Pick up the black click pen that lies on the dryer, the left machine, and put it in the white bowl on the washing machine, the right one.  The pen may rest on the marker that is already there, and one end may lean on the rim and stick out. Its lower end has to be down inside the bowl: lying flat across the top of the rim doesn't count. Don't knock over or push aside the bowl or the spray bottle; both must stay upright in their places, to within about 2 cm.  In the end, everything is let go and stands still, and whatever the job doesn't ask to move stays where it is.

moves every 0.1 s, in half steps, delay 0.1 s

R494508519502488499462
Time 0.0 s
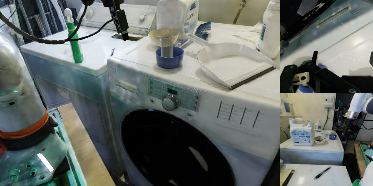C535 R481560422514599504470500595088e394458336

R486516539502476499462
R477526562503462498465
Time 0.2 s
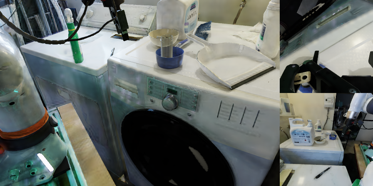C535 R480561423514599504468500595080e395458336

R469534579503452498475
R469540589503448498485
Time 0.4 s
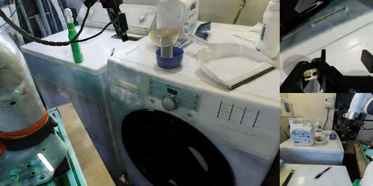C535 R479562427514599506459500591059e397457337

R468542595504446499500
R469540596504444499500
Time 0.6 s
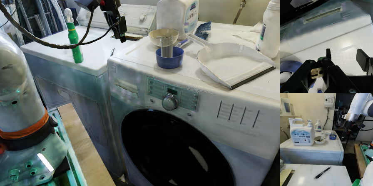C535 R476565433514599509448500585049e400457338

R471538600504444499500
R482526576503460501500
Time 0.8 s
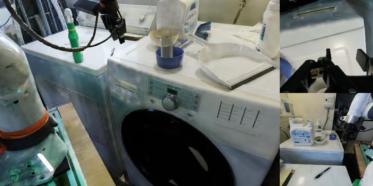C535 R473568439513598512437499577049e404456341

R483526577503460501500
R480528581503458498500
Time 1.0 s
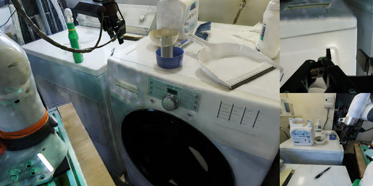C535 R471571444512598513429499570049e408455344

R484520569503464498500
R480526577503462498500
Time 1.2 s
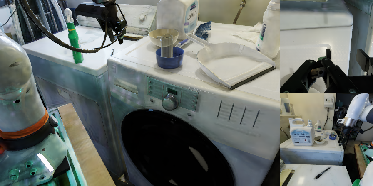C535 R470573448511598515423499563049e411455347

R480530581503458498500
R485524571503464498500
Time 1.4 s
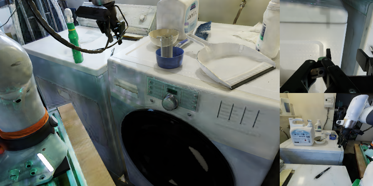C535 R468575453509598517417498556049e414455350

R483530577503462498500
R480534584503458498500
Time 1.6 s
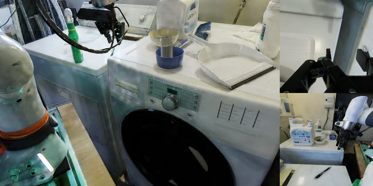C535 R466577457508598518413498549049e417455353

R483528577503464498500
R479532582503462498500
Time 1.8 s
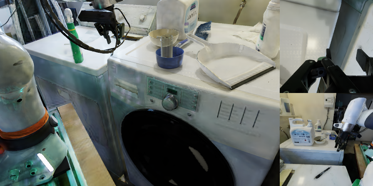C535 R464579462507598520409498540049e420456357

R479536587503460498500
R482532583503462498500
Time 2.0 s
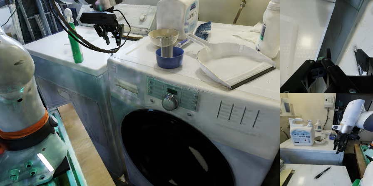C535 R463582467505598521405498532049e423457361

R481538588503464498500
R481538588503466498500
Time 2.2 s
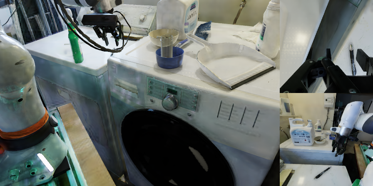C535 R461584472504598521403499524049e426458365

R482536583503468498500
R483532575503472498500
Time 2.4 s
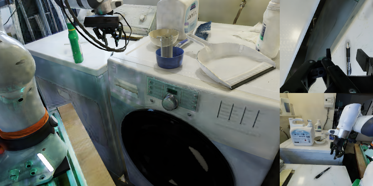C535 R459587477503598522401499516049e429460369

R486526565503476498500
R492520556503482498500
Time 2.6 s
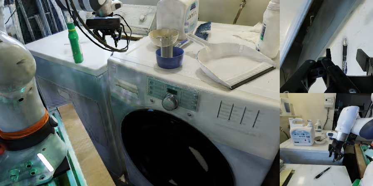C535 R457590481501597522400499510049e432462373

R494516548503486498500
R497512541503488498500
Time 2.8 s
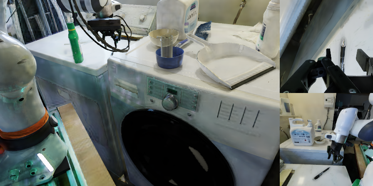C535 R456592484501597523400499506049e434463376

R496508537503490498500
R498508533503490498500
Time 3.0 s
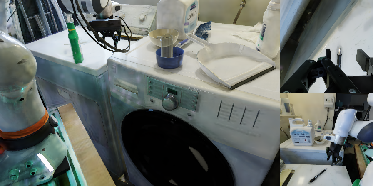C535 R456593486500597523400499504049e435464377

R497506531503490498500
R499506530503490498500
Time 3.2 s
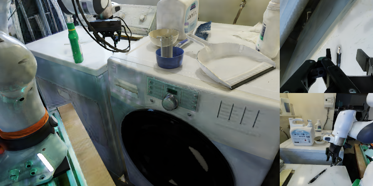C535 R455594487500597523400499502049e436465378

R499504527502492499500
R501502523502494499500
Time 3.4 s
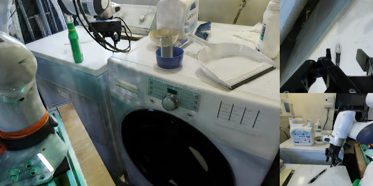C535 R455594489499597523400499501049e437466379

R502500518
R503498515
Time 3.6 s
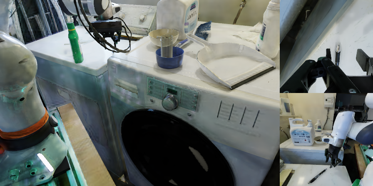C535 R455595490499597523400499500049e437466380

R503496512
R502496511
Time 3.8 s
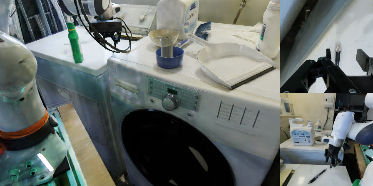C535 R455595490499597523400499500049e437466380

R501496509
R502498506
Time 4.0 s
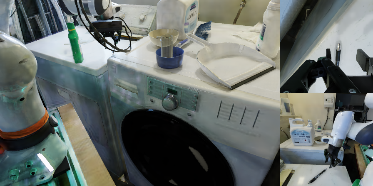C535 R455595491499597524400499499049e437467381

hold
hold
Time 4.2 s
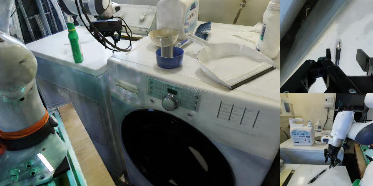C535 R455594491499597524400500499049e437467381

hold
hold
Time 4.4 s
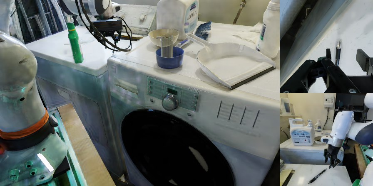C535 R455594491499597524400500498049e438467381

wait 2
R500502514502500499488
R500504529502500499488
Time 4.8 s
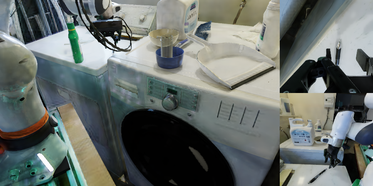C535 R455594491499597524400500498048e438467381

R498508547504500499490
R499512559
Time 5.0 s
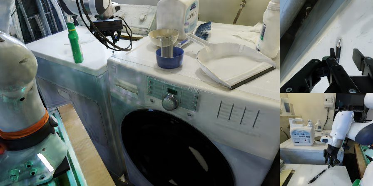C535 R455594493500597525400500497037e438467382

R499516566506502501500
R500518570506504501500
